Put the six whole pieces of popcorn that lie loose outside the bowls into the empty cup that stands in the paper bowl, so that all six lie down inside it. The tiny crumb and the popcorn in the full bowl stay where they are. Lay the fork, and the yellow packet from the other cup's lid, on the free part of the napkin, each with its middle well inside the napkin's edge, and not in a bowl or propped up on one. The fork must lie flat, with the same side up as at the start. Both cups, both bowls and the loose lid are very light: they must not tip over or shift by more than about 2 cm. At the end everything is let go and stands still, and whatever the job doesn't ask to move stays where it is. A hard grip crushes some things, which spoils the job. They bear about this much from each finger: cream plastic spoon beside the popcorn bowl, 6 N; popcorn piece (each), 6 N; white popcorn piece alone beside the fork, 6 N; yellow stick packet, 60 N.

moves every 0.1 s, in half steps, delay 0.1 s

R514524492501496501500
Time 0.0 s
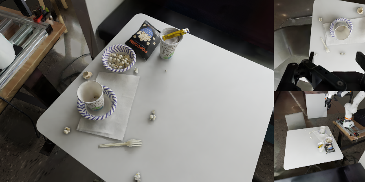C563 R441562313512597479540515590088e326492380

R530548482503492503500
R544570473504488504500
R553582465506486506500
R555586462506486506500
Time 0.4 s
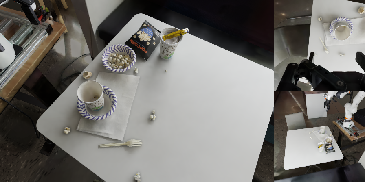C563 R444568311511597480538515592088e330490377

R544562471504488504500
R545558472504488504500
R550556471504486504500
R557560466504484504500
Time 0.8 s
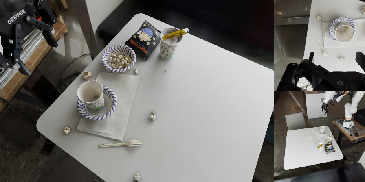C563 R449580307509598483532513594088e340487372

R548548469504488504500
R553552468504488504500
R557556466504486504500
R562564464506484503500
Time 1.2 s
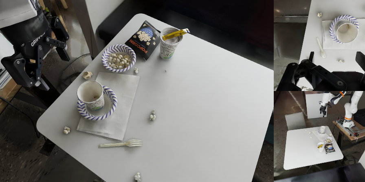C563 R455589304508599485527513595088e350485366

R554552469506488503500
R555556468506488503500
R560560466506488503500
R564566465507486501500
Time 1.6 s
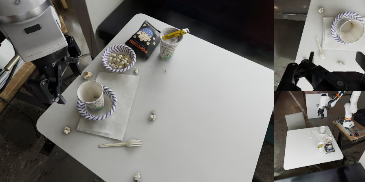C563 R460598300506599487521512597088e361485361

R554554469507488501500
R555558468506488503500
R558560465506488503500
R565568464506486503500
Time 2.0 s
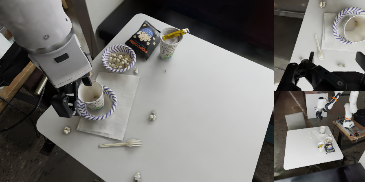C563 R466608296505599490515509598088e372487355

R555554468504490501500
R558560465504488501500
R558562462507488501500
R564570459507486501500
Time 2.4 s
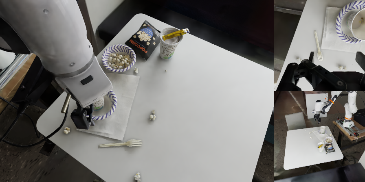C563 R472617293503600492510507599088e383491350

R553556462506490500500
R554560461504490501500
R558564462506488500500
R564568459506486500500
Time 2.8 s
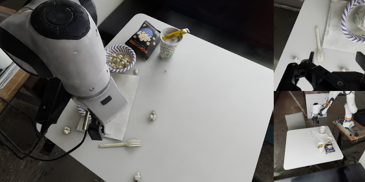C563 R478627289501600495504505600088e393497345

R557558466506488500500
R555556468506490500500
R551548472506492500500
R548542475506492497500
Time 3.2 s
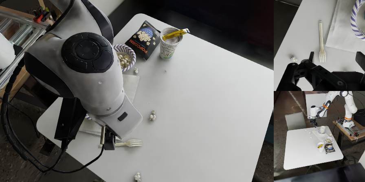C563 R483636285500600497499503600088e401504341

R543536478506492497500
R537530480504492499500
R531520483504494499500
R528514486504496499500
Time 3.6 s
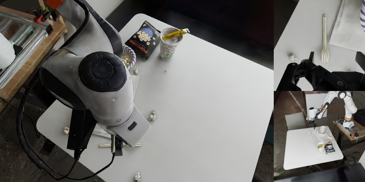C563 R487642283499600498496502600088e405509337

R526512489504496499500
R524512490506496500500
R521512490506496500500
R521514490506496500500
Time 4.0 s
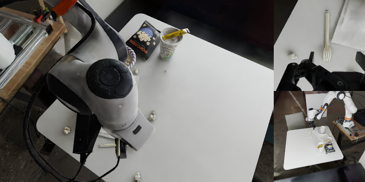C563 R489644282500600498494502600088e407511336

R518510493506496500500
R514506494506498500500
R513502496
R511498497
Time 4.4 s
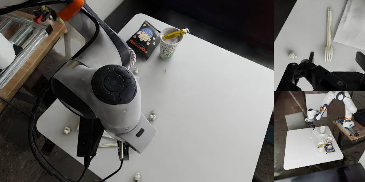C563 R491646281499600498493502600088e409513335

R510496499
R508496500
R507496499
R504498499
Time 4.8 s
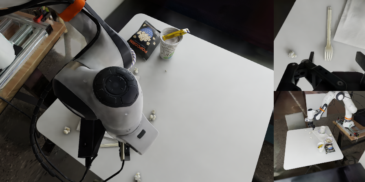C563 R491646281499600500493500600088e409514334

hold
hold
hold
hold
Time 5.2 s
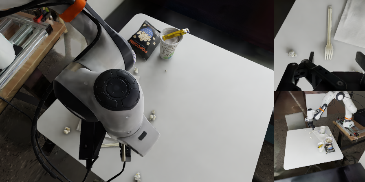C563 R492646280499600500493500600088e409514334

hold
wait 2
R497504500500500500460
R493510499500500500460
R492516497500500500460
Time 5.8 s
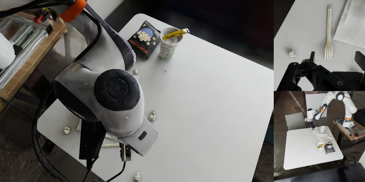C563 R492646280499600501493499600080e409515334

R489520497500500500460
R489520497499500499463
R489520497499500499473
R490520499499500496483
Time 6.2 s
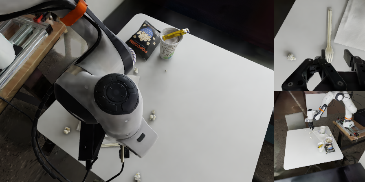C563 R491648280498600501493499600040e410515333

R492518497499500496493
R490520499
R490520499
R489522500
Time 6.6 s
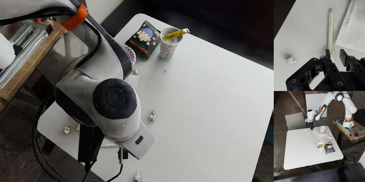C563 R490650280498600502493498600028e410516332

R490522501
R490522501
R490522501
R489520500
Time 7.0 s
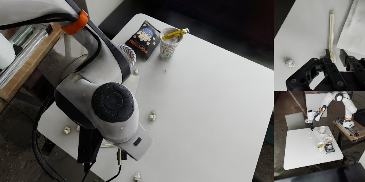C563 R489653279498600502493498600028e411517332

R489520500
R489520500
R492518500
R494518500
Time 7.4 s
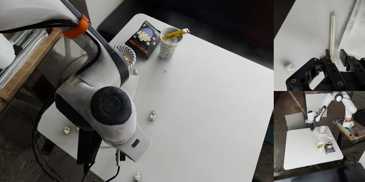C563 R488656279498600502493498600028e411519331

R497518500
R499520501
R500522500
R503522500
